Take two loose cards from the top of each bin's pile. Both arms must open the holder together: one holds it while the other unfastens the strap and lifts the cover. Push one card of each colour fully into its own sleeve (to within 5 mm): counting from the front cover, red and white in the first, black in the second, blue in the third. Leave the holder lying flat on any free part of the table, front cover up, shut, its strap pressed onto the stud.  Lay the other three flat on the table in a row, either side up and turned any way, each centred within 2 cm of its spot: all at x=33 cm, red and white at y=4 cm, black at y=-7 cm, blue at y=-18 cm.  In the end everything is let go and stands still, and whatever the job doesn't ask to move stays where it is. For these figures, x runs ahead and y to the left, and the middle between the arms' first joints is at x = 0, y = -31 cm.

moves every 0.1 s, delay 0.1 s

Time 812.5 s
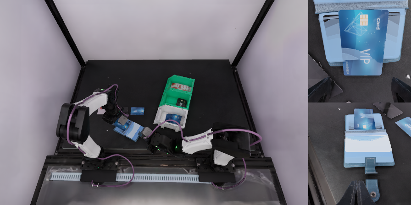C559 R482722330430559541551501586000 L439731362505600497447500415066

L498517499
L498515498
L498516498
L498516497
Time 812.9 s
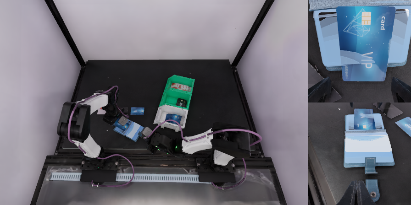C559 R482722330430559541551501586000 L439733362505600498448501415066

L498515496
L498512496
L498509496
L498508496
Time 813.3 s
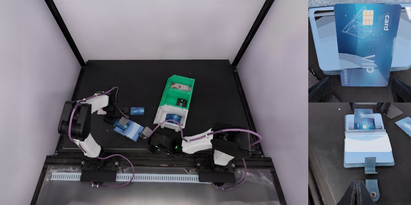C559 R482722330430559541551501586000 L439735363505600498448501415066

L498507495
L498507495
L499506495
L500504497
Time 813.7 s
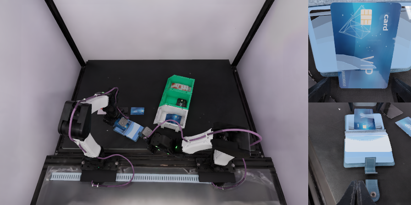C559 R482722330430559541551501586000 L439736362505600497447500415066

L500502499
hold
hold
hold
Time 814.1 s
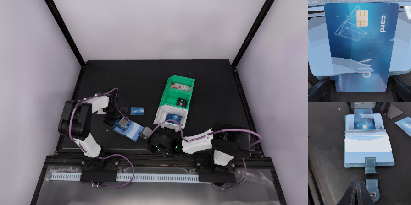C559 R482722330430559541551501586000 L439737362505600497447500415066

hold
L500500500500500500484
L500500500500500500484
L500500500500500500490
hold
